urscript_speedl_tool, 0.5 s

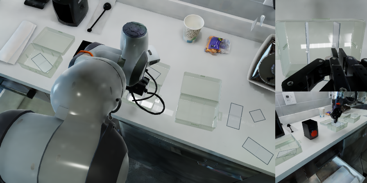R -22 890 480, -3 100 1, -92 -4 40, 5. Camera 962, 0 89 45, 100 0 0

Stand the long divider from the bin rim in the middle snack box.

speedl(in_tool([0.000, 0.000, 0.001, 0.00, 0.00, 0.00]), a=5)
rq_move(254)
